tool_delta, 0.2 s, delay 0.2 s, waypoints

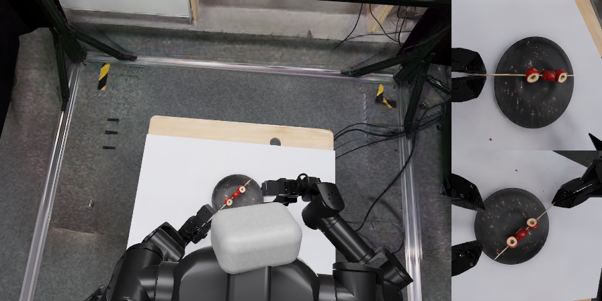R 150 1389 264, -47 88 5, -6 -8 100, 46. L -47 1468 191, 39 84 38, 70 0 -71, 1. Camera 1509, 1 95 30, 100 -1 0

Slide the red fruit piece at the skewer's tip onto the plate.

R558490534491503487499 L481469470495500511499
